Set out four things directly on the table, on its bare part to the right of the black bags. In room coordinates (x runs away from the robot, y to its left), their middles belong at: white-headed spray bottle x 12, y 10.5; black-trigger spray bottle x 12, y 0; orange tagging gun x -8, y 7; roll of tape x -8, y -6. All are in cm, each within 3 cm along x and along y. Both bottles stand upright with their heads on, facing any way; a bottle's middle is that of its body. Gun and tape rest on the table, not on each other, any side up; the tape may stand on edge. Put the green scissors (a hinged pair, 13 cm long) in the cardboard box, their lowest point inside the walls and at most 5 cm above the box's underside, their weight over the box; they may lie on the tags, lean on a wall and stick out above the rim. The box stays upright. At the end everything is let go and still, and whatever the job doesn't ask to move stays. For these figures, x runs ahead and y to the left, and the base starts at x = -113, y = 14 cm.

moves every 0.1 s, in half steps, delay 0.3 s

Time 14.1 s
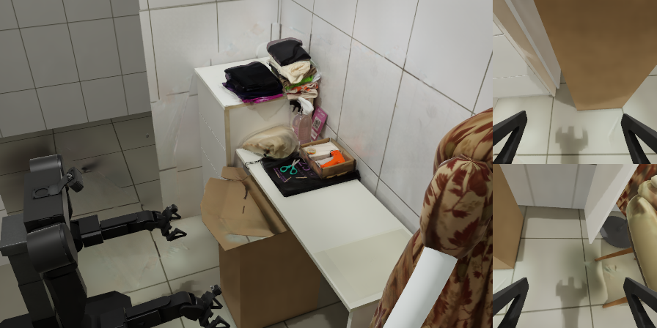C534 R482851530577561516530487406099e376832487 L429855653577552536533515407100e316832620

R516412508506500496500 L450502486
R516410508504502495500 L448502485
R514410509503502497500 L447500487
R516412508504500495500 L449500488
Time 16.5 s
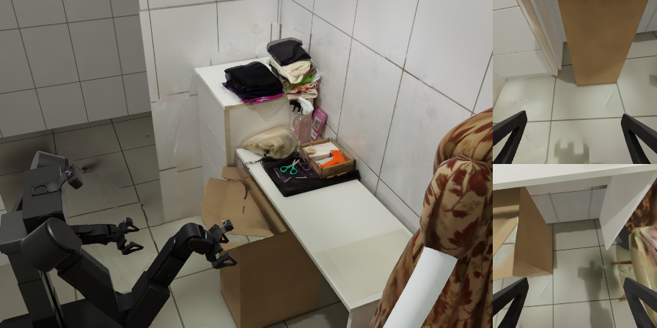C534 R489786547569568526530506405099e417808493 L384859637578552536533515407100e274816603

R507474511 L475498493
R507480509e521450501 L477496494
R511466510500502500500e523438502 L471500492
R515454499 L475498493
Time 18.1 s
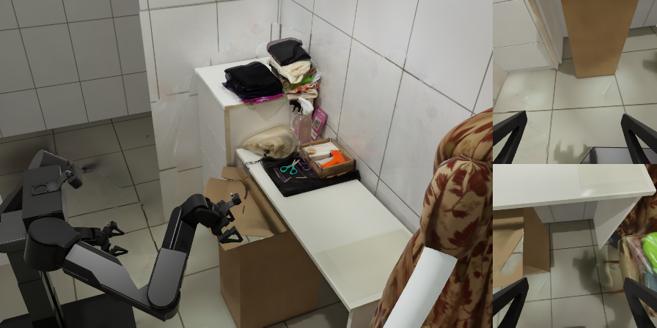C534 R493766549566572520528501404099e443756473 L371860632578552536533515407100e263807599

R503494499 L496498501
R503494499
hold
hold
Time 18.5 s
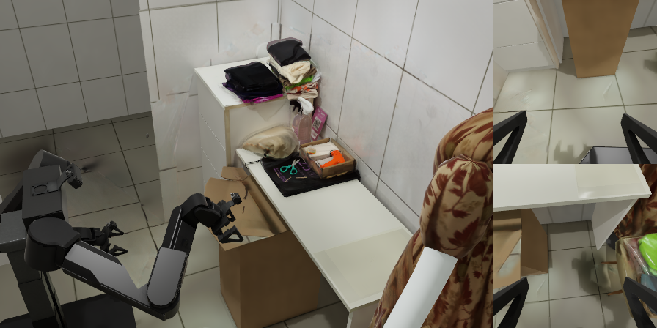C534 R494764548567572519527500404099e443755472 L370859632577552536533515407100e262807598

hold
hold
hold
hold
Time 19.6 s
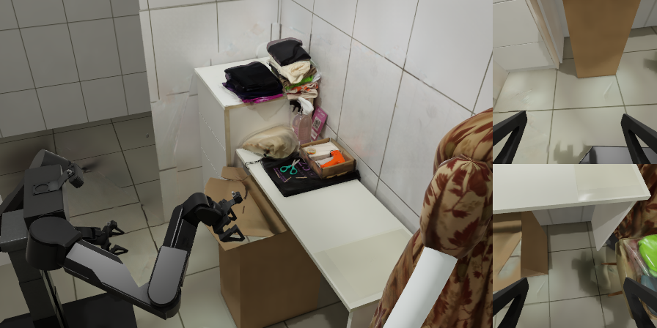C534 R495764549568571519527500404099e444754473 L371859633577552536534515407100e263807599

B517512502
B518512502
B518512503
B518511503
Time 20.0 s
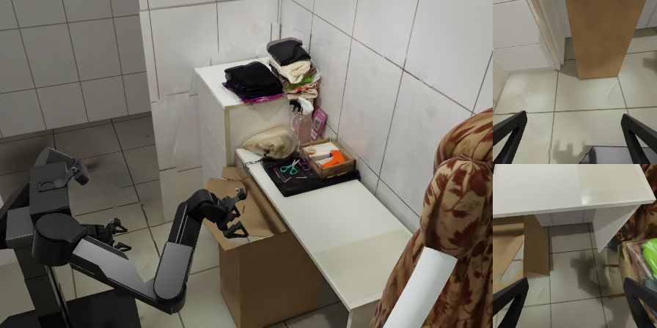C534 R498764553567571519527500404099e447754477 L373859637577552537534515407100e266807603

B517511503
B517511502
B517512502
B517512502
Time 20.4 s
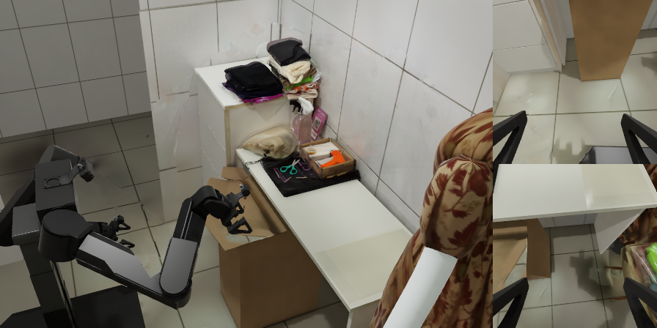C534 R501764558567571519527500404099e451754482 L376859641577552537534515407100e269807607

B518512503
B518512503
B518511503
B517511503
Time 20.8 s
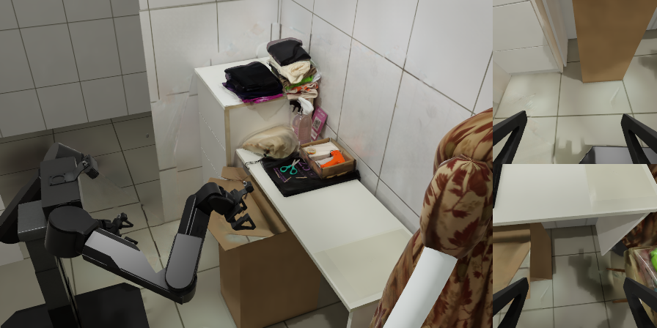C534 R504764562567571519528500404099e454754486 L379859645577552537535515407100e271807610

B517511502
B517511502
B517512502
B517512502
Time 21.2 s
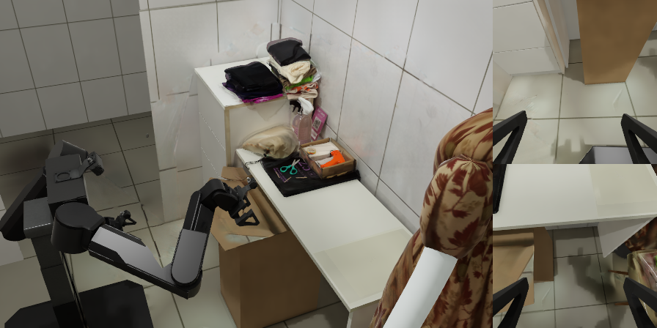C534 R507764567567571520528500404099e457754491 L381859650577552538535515408100e274807614

B517512503
B518512503
B518511503
B518511502
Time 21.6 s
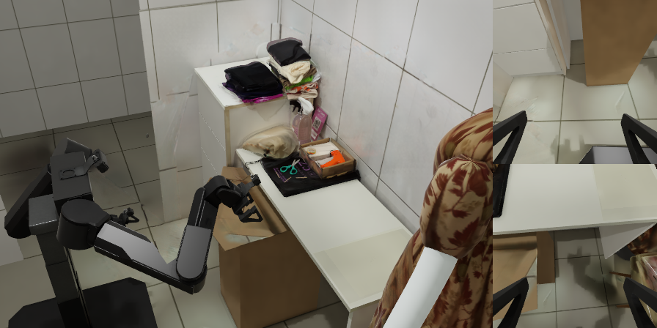C534 R510764571567571520529500404099e460754495 L383859653577552538536515408100e276807617

B518511502
B517511502
B517512503
B517512503
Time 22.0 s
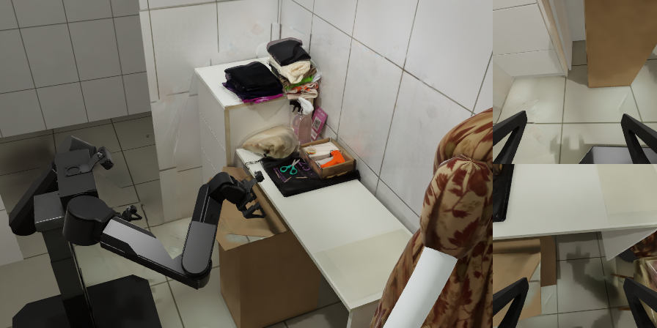C534 R513764577567571520529500404099e464754500 L386859658576552539536515408100e280807622

B517512503
B517512502
B517511502
B517511503
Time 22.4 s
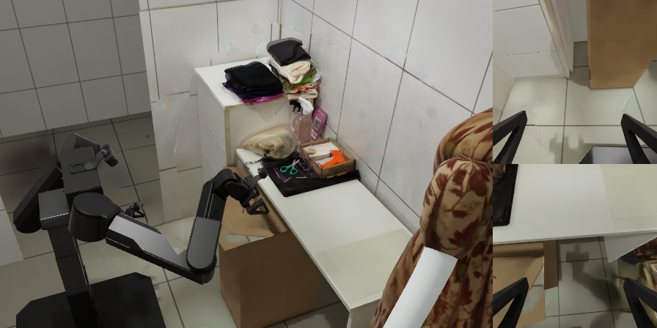C534 R516764581567571521530500404099e466754504 L388859662576552539537515408100e282807625

B518511503
B518511502
B518512502
B518512503
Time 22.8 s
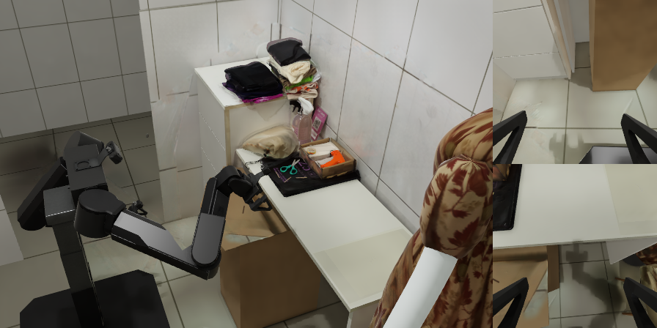C534 R519764587567571521530500405099e470754509 L391859667576552539537515408100e285807629

B517512503
B517512503
B517511502
B517511502
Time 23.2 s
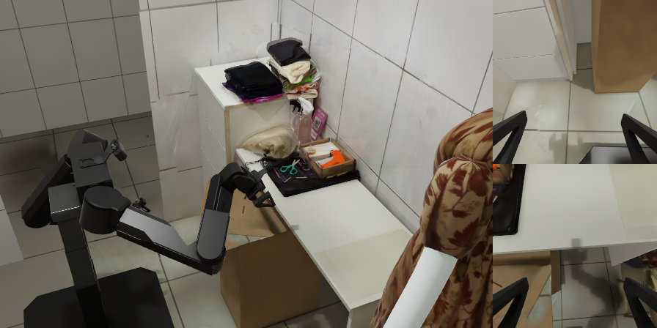C534 R522764591567571521530500405099e473754514 L393859671576552540537515409100e287807633

B518511502
B518511503
B518512503
B517512503
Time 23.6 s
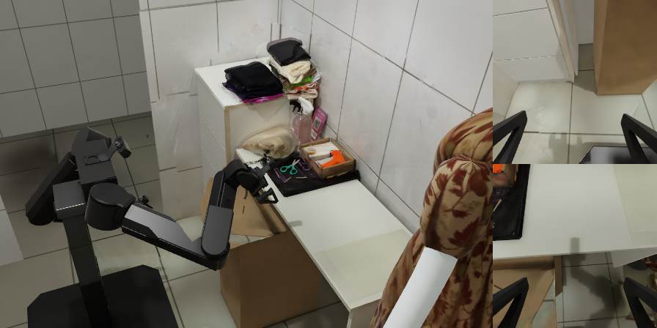C534 R524764596567571522531500405099e476754519 L396859675576552540538515409100e290807637

B517512502
B517512502
B517511502
B518511502
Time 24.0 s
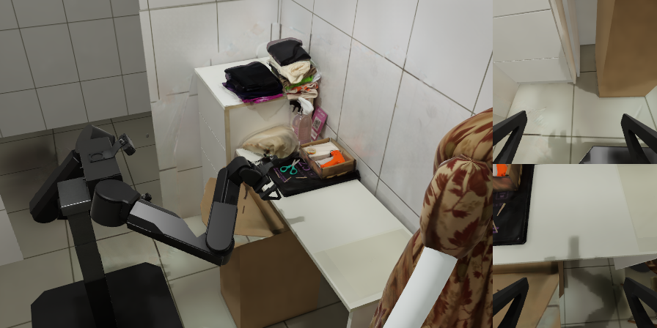C534 R527764601566571522531500405099e479754523 L398859679575552540538515409100e293807640

B518511503
B518511503
B517512503
B517512503
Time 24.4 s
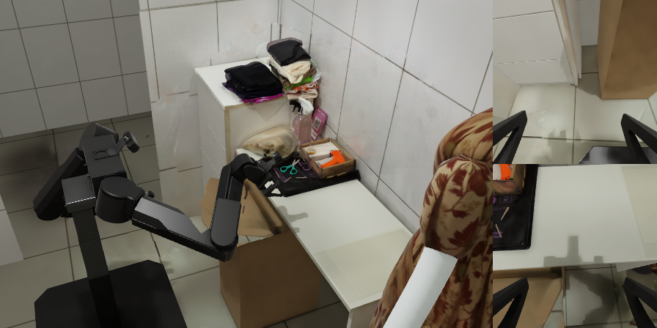C534 R529764605566571522532500405099e482754527 L400859683575552541539515409100e295807644

B517512502
B517511502
B518511502
B518511502
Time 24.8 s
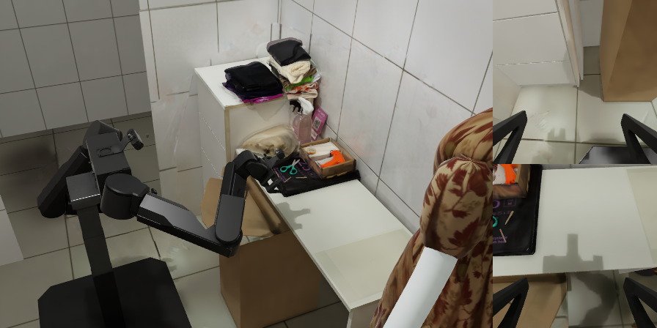C534 R532764611566571523532500405099e486754533 L403859688575552541539515409100e298807648

B518511502
B517512503
B517512503
B517512503
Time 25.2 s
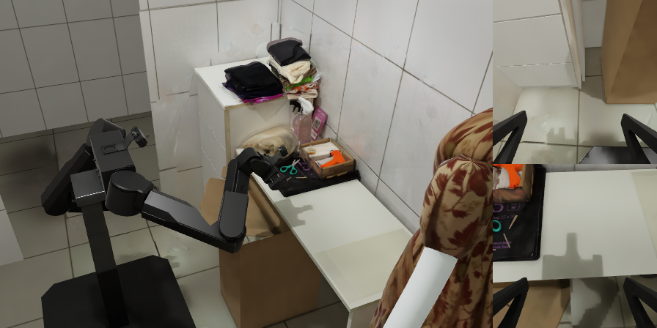C534 R535764616566571523533500405099e489754537 L405859692575552541540515409100e300807652

B517511502
B518511502
B518511502
B518511503
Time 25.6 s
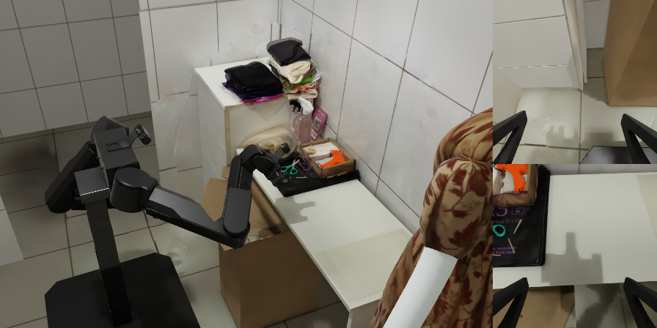C534 R538764621566571523533500406099e492754542 L407859697575552542540515410100e302807656

B518512503
B517512503
B517512502
B517512502
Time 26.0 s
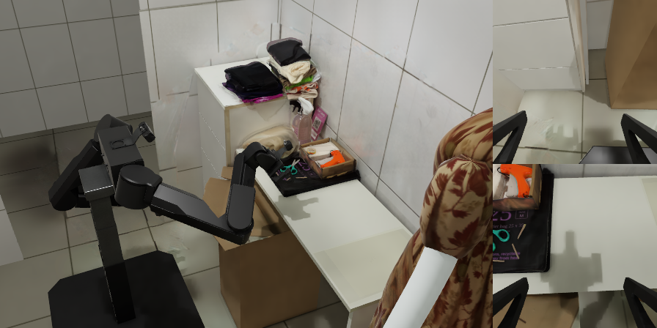C534 R540764626566571524534500406099e495754547 L410859701574552542540515410100e305807659

B517511502
B517511503
B518511503
B518511503
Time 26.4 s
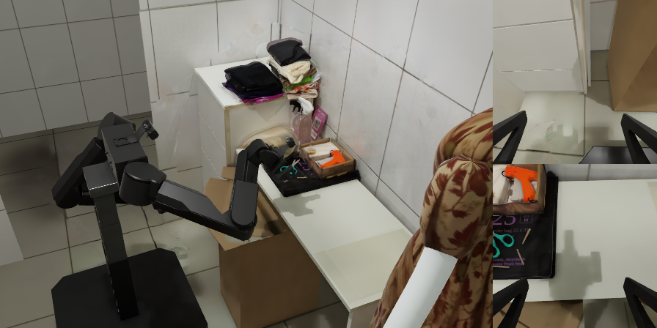C534 R543764631566571524534500406099e498754552 L412859705574552542541515410100e307807663

B518511502
B518512502
B517512502
B517512503
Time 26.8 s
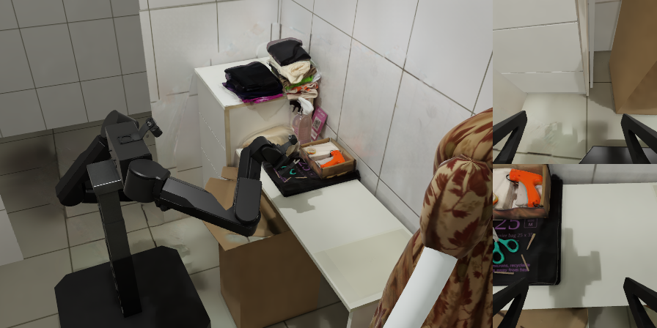C534 R546764636566571524535500406099e501754556 L414859710574552543541515410100e310807667

B517512503
B517511503
B518511502
B518511502
